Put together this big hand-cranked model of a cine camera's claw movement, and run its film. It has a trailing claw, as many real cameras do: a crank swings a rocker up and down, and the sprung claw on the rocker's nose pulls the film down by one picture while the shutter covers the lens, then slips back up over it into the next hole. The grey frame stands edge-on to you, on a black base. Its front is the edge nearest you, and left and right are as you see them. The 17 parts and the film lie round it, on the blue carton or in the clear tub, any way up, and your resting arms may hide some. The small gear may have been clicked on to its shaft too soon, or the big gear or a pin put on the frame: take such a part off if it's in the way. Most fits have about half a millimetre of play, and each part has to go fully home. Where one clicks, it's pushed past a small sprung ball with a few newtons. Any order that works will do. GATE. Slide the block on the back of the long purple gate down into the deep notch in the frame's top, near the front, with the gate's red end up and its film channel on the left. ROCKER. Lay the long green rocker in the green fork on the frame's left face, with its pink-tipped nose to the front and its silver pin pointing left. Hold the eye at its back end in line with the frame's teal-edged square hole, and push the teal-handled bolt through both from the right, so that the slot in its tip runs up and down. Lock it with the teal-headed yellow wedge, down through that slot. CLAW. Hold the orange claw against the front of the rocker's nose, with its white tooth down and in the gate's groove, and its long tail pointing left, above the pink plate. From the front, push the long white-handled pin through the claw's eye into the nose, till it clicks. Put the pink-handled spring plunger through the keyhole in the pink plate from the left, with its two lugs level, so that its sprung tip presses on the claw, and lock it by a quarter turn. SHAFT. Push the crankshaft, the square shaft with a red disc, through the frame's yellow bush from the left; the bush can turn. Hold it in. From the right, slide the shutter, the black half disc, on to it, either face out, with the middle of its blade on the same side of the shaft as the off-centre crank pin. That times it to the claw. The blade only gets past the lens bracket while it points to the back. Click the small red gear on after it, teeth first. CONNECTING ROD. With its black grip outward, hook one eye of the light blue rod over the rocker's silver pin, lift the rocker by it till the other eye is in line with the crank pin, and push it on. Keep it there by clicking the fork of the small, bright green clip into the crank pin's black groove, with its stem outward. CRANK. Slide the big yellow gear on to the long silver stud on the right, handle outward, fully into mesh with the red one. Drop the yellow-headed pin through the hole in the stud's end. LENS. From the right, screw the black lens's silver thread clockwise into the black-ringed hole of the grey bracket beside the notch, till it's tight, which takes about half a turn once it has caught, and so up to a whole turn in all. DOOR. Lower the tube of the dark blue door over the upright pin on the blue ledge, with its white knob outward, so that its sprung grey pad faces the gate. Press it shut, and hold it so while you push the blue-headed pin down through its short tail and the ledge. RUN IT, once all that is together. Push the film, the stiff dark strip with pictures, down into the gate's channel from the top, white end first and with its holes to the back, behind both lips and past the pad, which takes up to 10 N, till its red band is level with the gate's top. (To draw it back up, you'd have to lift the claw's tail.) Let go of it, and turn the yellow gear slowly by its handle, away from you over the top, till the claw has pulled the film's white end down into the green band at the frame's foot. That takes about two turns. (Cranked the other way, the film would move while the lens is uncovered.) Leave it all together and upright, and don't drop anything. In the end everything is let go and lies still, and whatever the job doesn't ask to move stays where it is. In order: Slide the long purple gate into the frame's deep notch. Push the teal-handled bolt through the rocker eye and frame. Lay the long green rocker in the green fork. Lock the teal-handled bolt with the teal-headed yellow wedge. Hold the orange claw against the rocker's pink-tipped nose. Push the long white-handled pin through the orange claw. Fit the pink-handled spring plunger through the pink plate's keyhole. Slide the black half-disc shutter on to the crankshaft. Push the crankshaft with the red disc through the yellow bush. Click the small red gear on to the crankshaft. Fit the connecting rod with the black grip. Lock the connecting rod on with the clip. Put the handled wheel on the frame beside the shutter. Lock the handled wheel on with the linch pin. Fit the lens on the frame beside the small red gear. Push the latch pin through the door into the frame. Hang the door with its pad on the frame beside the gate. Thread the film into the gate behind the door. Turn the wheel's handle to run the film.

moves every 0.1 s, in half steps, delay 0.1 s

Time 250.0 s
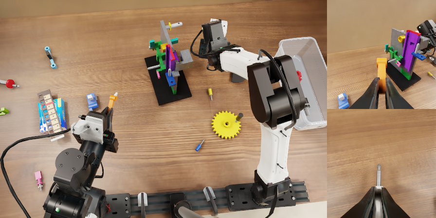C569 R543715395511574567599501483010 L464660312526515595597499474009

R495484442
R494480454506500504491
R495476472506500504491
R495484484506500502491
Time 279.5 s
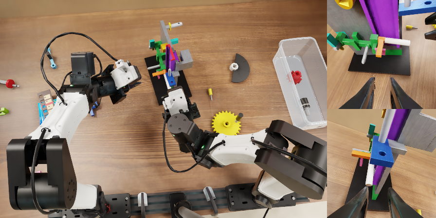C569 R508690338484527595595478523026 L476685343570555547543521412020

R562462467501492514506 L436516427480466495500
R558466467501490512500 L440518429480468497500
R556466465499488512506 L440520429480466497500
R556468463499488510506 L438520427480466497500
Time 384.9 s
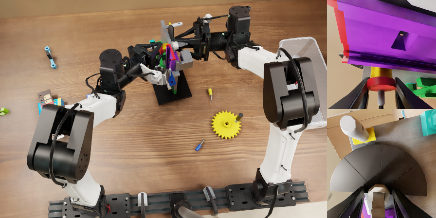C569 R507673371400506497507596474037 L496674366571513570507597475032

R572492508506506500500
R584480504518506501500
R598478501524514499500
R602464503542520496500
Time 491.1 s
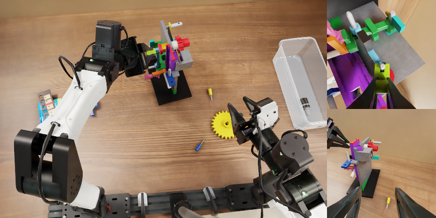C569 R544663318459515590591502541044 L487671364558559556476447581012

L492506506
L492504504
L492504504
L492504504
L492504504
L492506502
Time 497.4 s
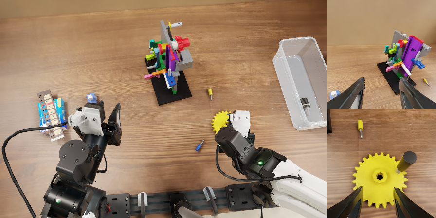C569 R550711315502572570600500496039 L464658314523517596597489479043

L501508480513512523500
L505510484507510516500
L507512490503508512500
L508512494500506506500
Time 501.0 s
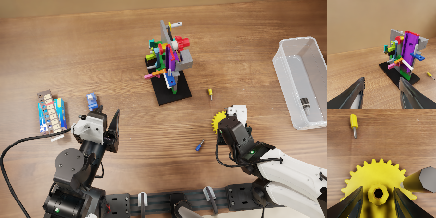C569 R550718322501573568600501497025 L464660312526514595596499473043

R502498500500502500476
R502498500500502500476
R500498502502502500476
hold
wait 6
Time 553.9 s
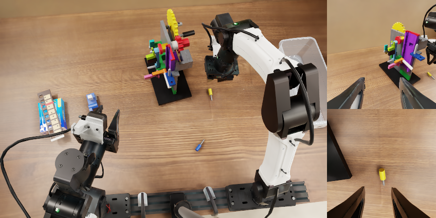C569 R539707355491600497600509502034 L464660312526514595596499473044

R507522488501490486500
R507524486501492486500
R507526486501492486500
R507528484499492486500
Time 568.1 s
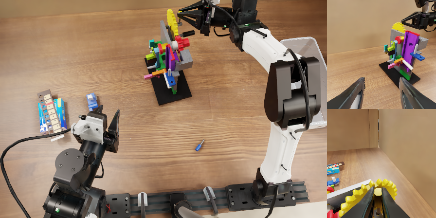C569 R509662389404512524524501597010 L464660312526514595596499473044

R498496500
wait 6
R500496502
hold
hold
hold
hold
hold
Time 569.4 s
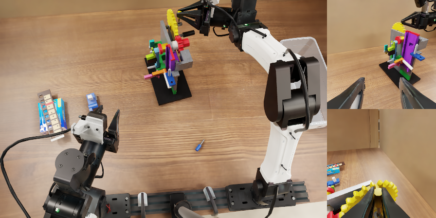C569 R508662389404512524524501597010 L464660312526514595596499473044

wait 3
R500502500500500500508
hold
R500504500
R500506500
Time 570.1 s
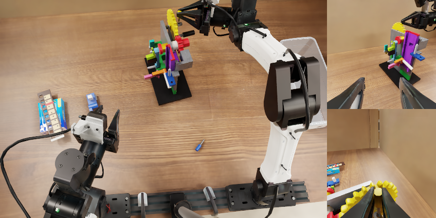C569 R508662389404512524524501597010 L464660312526514595596499473044

R500506500
R500508500
R500508500
R500510500
R500512500
R500512500
R500512500
R500512500
R500512500
R500512498
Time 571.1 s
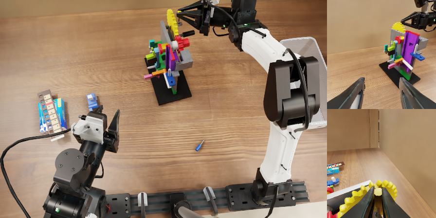C569 R508662389404512524524500597010 L464660312526514595596499473044

R502512498
R502510498
R500510496
R500510496
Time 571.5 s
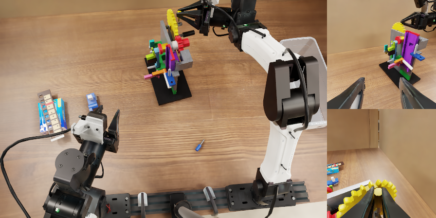C569 R508663389404512524524500597010 L464660312526514595596499473044

R500508498
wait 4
R502502500
R502504500498502500500
R502504502
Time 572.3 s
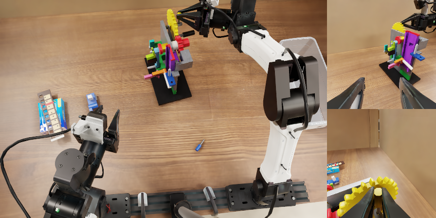C569 R508664389404512524524501597010 L464660312526514595596499473044

R502506502
R502504502
R502506502
R502508502
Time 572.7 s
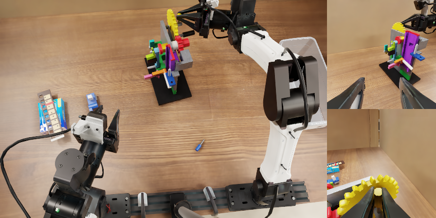C569 R508664389404512524524500597010 L464660312526514595596499473044

R502514504
R502516504
R502518502
R502516502
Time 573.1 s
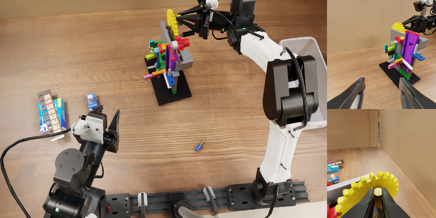C569 R508667389404512524524501597010 L464660312526514595596499473044

R502512502
R502508502
R502506502
hold
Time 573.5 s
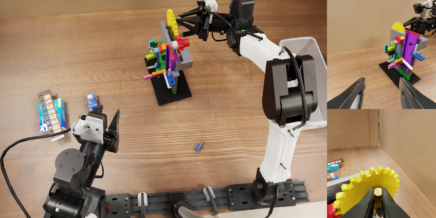C569 R508668389404512524524501597010 L464660312526514595596499473044

hold
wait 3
R500500500
R500500500500500500500
R500498500502500500514
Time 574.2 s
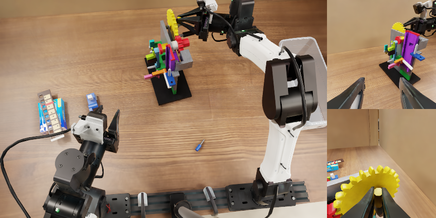C569 R508668389404512524524501597010 L464660312526514595596499473044

R500498498502500500511
R500498498502500500505
hold
R500494500
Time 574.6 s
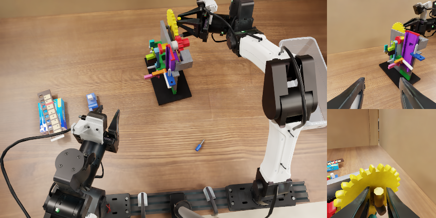C569 R508669389404513524524501597022 L464660312526514595596499473044

R500494500
R500494500
R500494500
R500494500
R500494500
R518494499
R536492498
R553492491500502500500
R569490484498502500500
R581486480494510494500
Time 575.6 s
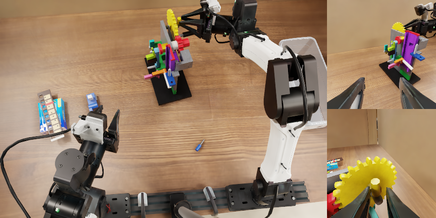C569 R514672389405514526527506596022 L464660312526514595596499473044

R585474480495516490500
R589468483497520488500
R591472489497526486500
R570480494499522486500
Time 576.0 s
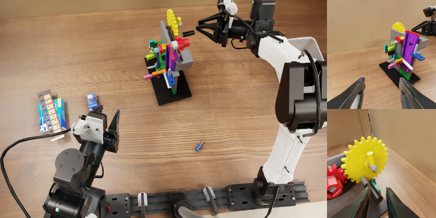C569 R528673386409523534538516591022 L464660312526514595596499473044

R572486496497522486500
R578490494493524484500
R568486494497522486500
R574484496499524484500
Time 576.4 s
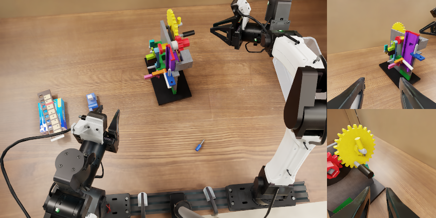C569 R540675386416533542550521584022 L464660312526514595596499473044

R579488492493524484500
R569488492493520486500
R576486496495522484507
R580480496493524482507
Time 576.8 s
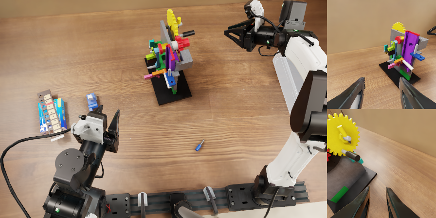C569 R550678384424544547561527574024 L464660312526514595596499473044

R570472500499520484500
R578464506501522482500
R582462506499524480500
R572462506501520482500
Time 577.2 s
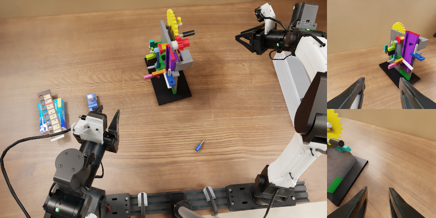C569 R561682382433555550572530562028 L464660312526514595596499473044

R580462506499522482507
R584466502495524480507
R574464504499520482500
R580470506497522482500
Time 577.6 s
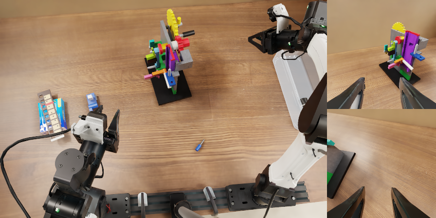C569 R573682382444564553582529550034 L464660312526514595596499473044

R584474502493524482500
R574474504495520484500
R582484504491522482507
R586492502487526483507
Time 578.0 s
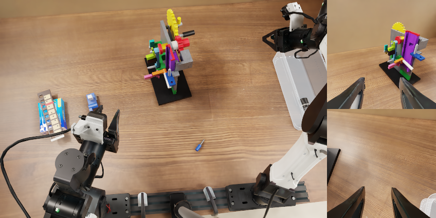C569 R583681381456572554589525539037 L464660312526514595596499473044

R576498504489522485500
R582504500485526485500
R588504499481528485500
R578500502485524487500
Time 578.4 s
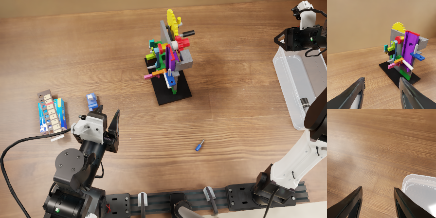C569 R594682380468580551594522526040 L464660312526514595596499473044

R584502500485526485507
R588504497483528485507
R578502498485524487500
R565516477479516485500
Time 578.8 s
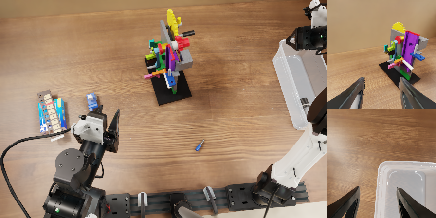C569 R606684379480587546598517512047 L464660312526514595596499473044

R548530456469510486500
R534522464477504489500
R536526460477500487507
R535530450473496485507
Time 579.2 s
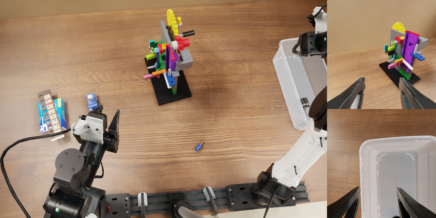C569 R610690372485594532599514505050 L464660312526514595596499473044

R530526456477496487500
R531534452473494487500
R529542439467494488500
R525538447470494490500
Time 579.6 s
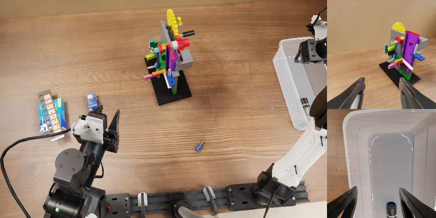C569 R613694364490598517599509505053 L464660312526514595596499473044

R527544443469494488500
R526548431462494490500
R519544437466494492500
R521546439466494492500
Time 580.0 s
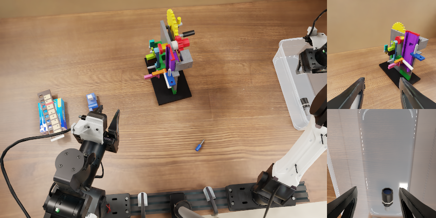C569 R616700356495600501600505506053 L464660312526514595596499473044

R521540441468494492500
R519538441468494492500
R517532451474496495500
R514528457478496495500
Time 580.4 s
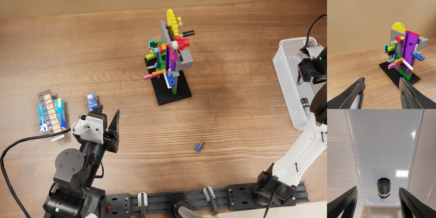C569 R618705350499599488600501507053 L464660312526514595596499474044

R514524461480496497500
R512522463482496499500
R510520464482496499500
R508518466484498499500
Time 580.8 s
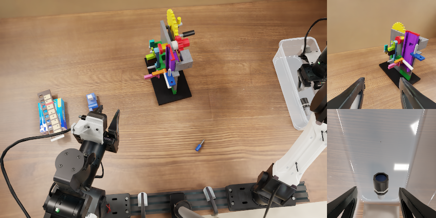C569 R619708346502598481600499508053 L464660312526514595596499474044

R508518468484498499500
R508518468484498501500
R506516470486498501500
R505512476488498501500
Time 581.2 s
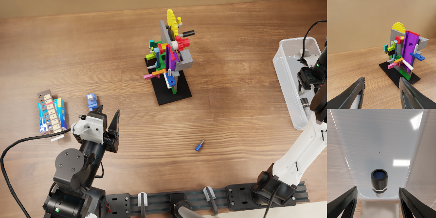C569 R620710343503597477600499509053 L464660312526514595596499474044

R503508480492498502500
R503508484492498502500
R503506484494498504500
R503506486494498504500
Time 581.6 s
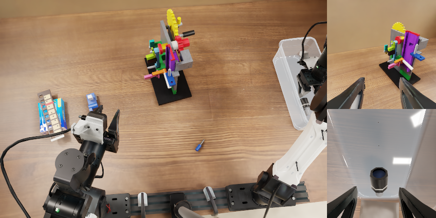C569 R620710342504597475600498509053 L464660312526514595596499474044

R503506488494498504500
R500504494
hold
hold
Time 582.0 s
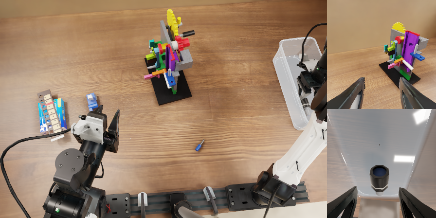C569 R620711341502596472600500510053 L464660312526514595596499474044

R502496502
R502496502
R502496502
R502496502
R502496504
R502496504
R504498504
R504496504
R502498504
hold
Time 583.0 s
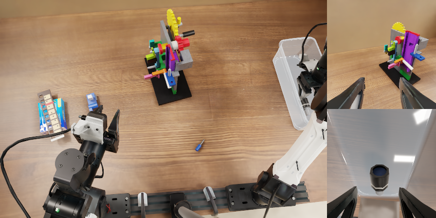C569 R620711341502596472600500510053 L464660312526514595596499474044

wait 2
R500516498502500498500
R502528496504500500500
R499534490
R493534482
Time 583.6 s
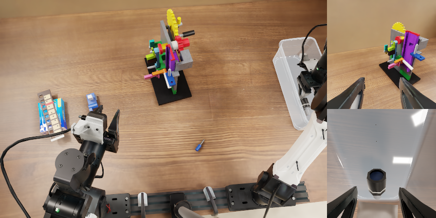C569 R621713341503597474600499510053 L464660312526514595596499474044

R493532484
R491532484
R491526484
R491526484
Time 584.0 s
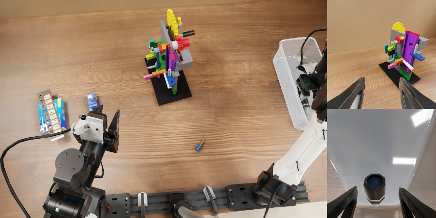C569 R621716341504597475600499510053 L464660312526514595596499474044

R491528484
R491530484
R491528484
R491524484
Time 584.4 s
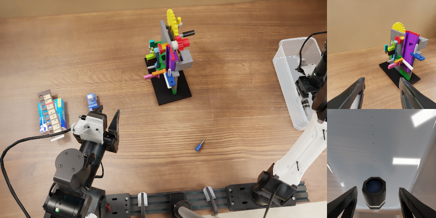C569 R621718340504597475600499510053 L464660312526514595596499474044

R491520485
R491518485
R491518487
R491518485
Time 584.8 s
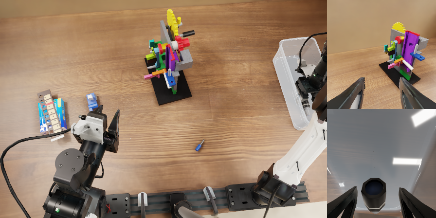C569 R621719340503597475600499510053 L464660312526514595596499474044

R491514489
R494508494
R496504500
R498502500
